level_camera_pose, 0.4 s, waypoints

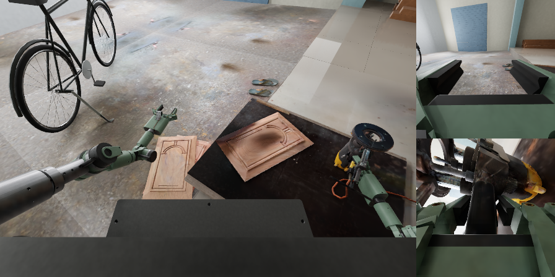R 683 733 434, 12 15 98, 22 96 -17, 41. L -227 703 785, 34 0 94, 94 0 -34, 75. Base. Camera 868, 0 79 62, 100 0 0
R671683358512515598522596483041 L443676446534500594594500466075 B500500500

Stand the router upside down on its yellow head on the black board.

R671684359511515598522596483000 L443676446533501594594499467075
